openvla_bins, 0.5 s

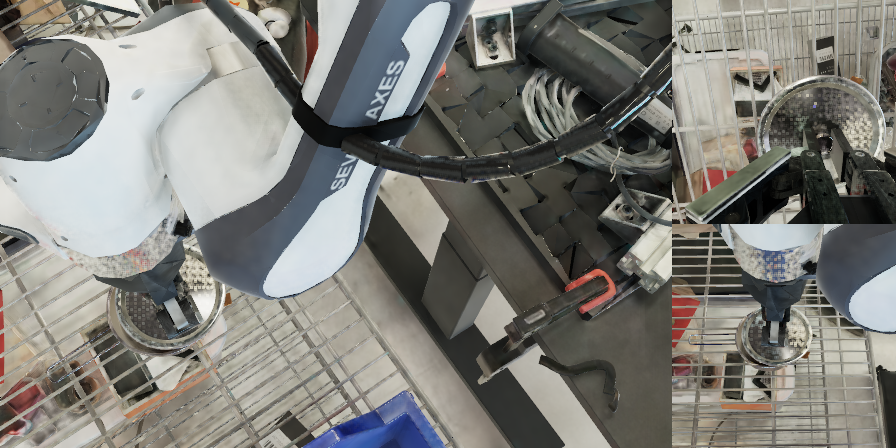R -148 58 771, 1 36 93, 49 81 -32, 16. Camera 807, 0 -36 -93

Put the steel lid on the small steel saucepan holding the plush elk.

128 128 132 128 128 128 0
